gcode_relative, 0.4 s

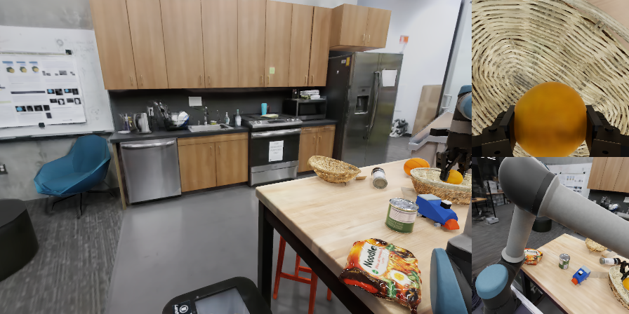R 367 -497 82, 0 0 -100, -42 -91 0, 47. Camera 76 510 399, 84 -45 -30, -48 -88 -2

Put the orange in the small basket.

G91 G1 X0.1 Y0.3 Z-14.1 A0.0 B0.0 C0.0 S13.3
